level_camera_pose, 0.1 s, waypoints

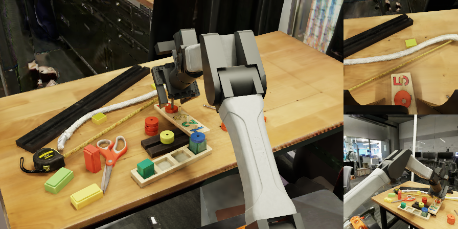R -1 621 961, -34 70 63, 90 5 43, 64. Camera 669, 0 57 83, 100 0 0
R500655490466570563590505543064

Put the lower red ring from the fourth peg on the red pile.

R501658492465569563590506544063
